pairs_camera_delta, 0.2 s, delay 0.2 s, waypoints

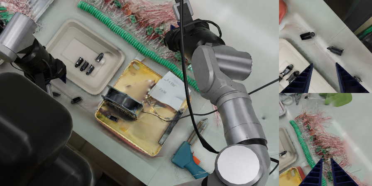R 103 -195 1028, -29 -51 81, 91 -41 8, 20. L -270 -31 1176, 20 43 88, -97 24 10, 50. Camera 1197, 0 -17 -98

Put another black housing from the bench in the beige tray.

R: position x=+1 y=+0 z=+0 rotation rx=+0.0 ry=+0.0 rz=+0.1 grip=-1 | L: position x=-5 y=+14 z=-4 rotation rx=+11.8 ry=-2.5 rz=+13.2 grip=+1
